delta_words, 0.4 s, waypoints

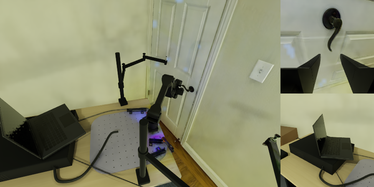R 387 809 1101, 65 26 71, -17 97 -20, 43. Camera 771, 0 63 78, 100 0 0

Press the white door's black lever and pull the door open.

R right 27 down 9 away 23 cw 1 close 1
